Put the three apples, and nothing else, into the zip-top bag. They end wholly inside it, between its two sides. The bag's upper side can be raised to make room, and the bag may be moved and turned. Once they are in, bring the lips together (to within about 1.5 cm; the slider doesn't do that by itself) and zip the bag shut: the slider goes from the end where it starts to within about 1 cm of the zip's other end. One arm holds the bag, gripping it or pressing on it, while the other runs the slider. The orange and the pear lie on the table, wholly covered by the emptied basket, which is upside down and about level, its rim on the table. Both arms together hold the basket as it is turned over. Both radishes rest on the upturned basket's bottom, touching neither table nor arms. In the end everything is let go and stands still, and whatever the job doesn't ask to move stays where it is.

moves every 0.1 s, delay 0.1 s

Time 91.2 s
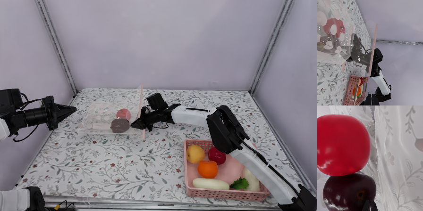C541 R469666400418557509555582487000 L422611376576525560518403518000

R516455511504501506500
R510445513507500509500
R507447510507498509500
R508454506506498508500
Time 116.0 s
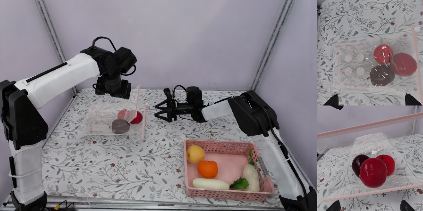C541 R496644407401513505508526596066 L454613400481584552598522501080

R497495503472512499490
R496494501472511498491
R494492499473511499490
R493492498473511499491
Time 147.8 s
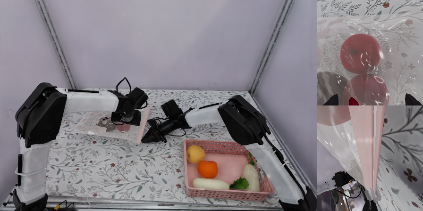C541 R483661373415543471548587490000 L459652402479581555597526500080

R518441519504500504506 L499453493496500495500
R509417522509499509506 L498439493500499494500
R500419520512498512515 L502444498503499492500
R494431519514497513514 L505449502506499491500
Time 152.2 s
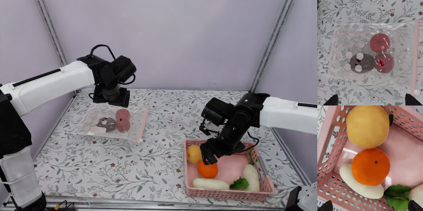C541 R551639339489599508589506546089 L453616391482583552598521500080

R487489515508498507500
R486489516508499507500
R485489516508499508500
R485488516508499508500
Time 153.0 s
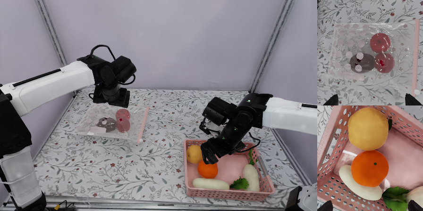C541 R549638341486598512588507547089 L453616391482583552598521500080

R494494507503500503500
R496496504
hold
hold
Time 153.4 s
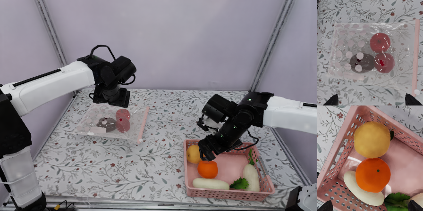C541 R547636342483597515587508548089 L453616391482583552598521500080

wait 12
R501511497497506499500
R501522494494512498500
R502533494492514496500
R502544493490513493500
R501549495490509491500
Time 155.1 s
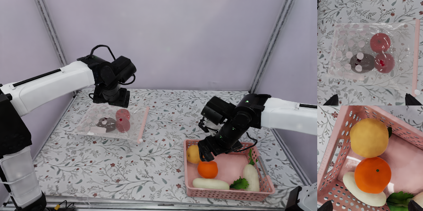C541 R548643341489599510592507538089 L453616391482583552598521500080

R499549496491506491500
R499546497492504491500
R500543497492502492500
R501535496494502493500
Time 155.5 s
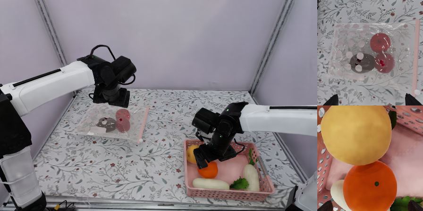C541 R548654341497600503593502536089 L453616391482583552598521500080

R502529496496501495500
R502520495497501497500
R503514495498501498500
R503511495498501498495
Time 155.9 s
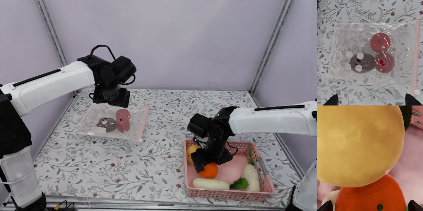C541 R547658342499600501594500535089 L453616391481583552598521500080

R504511494498501498495
R504511494497501497490
R504511494497501497490
R504509494498501498490
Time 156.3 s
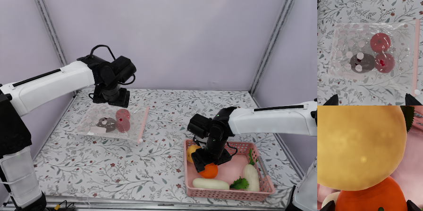C541 R547659342500600501594500535079 L453616391482583552598521500080

R503506495498501499490
R503504495499501499490
R503504495498501499490
R503504495498500499495
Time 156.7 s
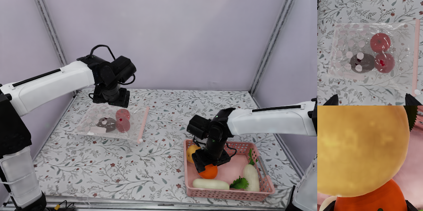C541 R547660342500600501594500534075 L453616391482583552598521500080

R503504495498500499495
R505485495501500503495
R506467495504500506505
R507449496507500510500
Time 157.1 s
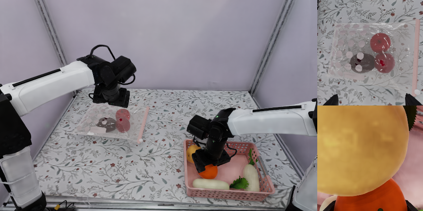C541 R548657341498600503594501534075 L453616391482583552598521500080

R506434499510500513500
R506430499511500514500
R506430500510500513500
R502439510509499511500
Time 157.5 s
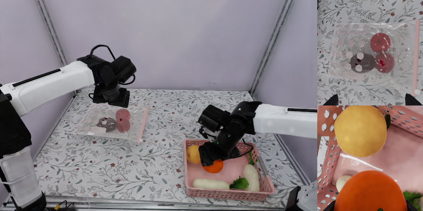C541 R549639340485598514593510535075 L453616391482583552598521500080

R499447520508500509500
R495467532505499505500
R491483539503498502500
R487495544501498499500
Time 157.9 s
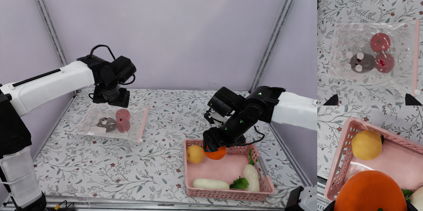C541 R548630348481596519593512533075 L453616391482583552598521500080

R490497532501497500500
R488494534503497501500
R487490538504497502500
R482489549505497502500
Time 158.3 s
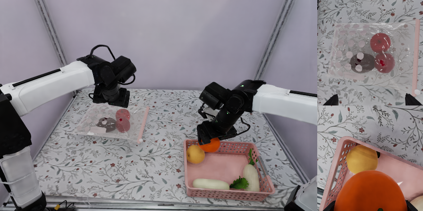C541 R546633356484597517594509533075 L453616391482583552598521500080

R487492539504498502500
R489494538504498501500
R488492539504498501500
R485491550505498501500
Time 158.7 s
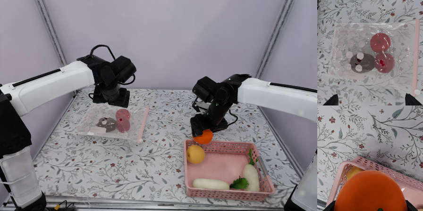C541 R540634369485597518594508534075 L453616391482583552598521500080

R487499552504498500500
R490505549502498498500
R493504543502498498500
R493508540501498498500
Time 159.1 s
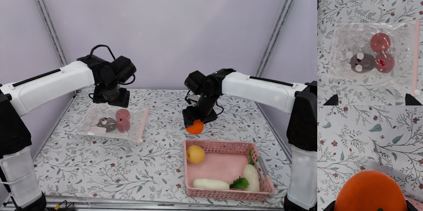C541 R536638382486597518594507534075 L453616391482583552598521500080

R495512537500498498500
R497512532
R497517532499498498500
R497519530499498498500
